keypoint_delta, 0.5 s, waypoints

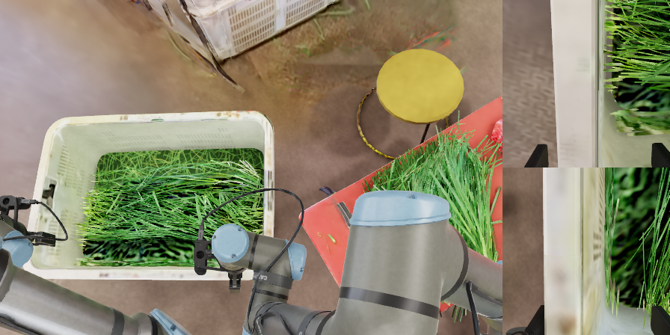R -192 1188 135, -13 99 -3, 0 3 100, 88. L -755 1180 203, 0 100 -1, 100 0 -1, 87. Camera 1496, -12 94 32, 99 13 0

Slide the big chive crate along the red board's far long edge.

R497501495501501505501500496 L495500506501500499501500499
